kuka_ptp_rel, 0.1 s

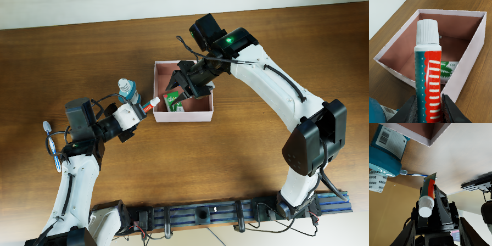R joints 29 110 101 -63 -45 99, 309 64 216, -16 72 -67, -90 -38 -20, 37. L joints 7 65 32 -11 49 58, 294 154 158, 56 -69 -46, -83 -46 -31, 20. Camera -3 45 865, 33 -1 -94, -8 -100 -1

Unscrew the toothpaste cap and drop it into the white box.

R: PTP_REL {A1 0.00, A2 -0.04, A3 -0.22, A4 0.33, A5 -0.11, A6 0.12}
R: GRIP(36.2)
L: PTP_REL {A1 0.13, A2 0.20, A3 -0.09, A4 0.25, A5 0.23, A6 0.05}
L: GRIP(13.4)
